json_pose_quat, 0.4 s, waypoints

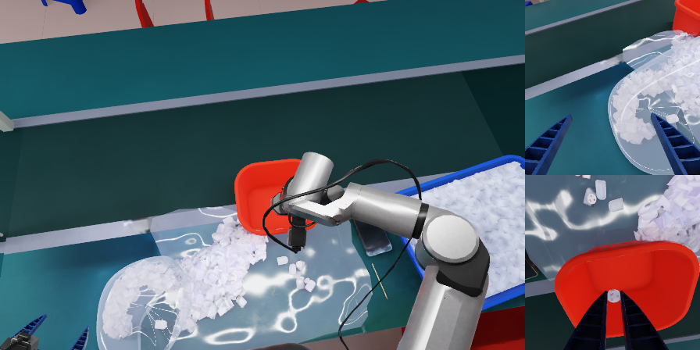R 455 -167 183, 14 1 -99, 19 98 4, 15. L 251 418 207, 76 -31 -57, -40 -92 -4, 102. Camera 142 -36 1115, 42 -7 -90, -16 -99 0
{"right": {"position": [0.455, -0.167, 0.183], "rotation": [0.071, 0.097, 0.993, 0.014], "gripper": 0.015}, "left": {"position": [0.251, 0.418, 0.207], "rotation": [0.076, 0.865, -0.191, 0.457], "gripper": 0.102}}

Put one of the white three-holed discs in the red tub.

{"right": {"position": [0.495, -0.173, 0.086], "rotation": [0.107, 0.003, 0.994, 0.011], "gripper": 0.000}}
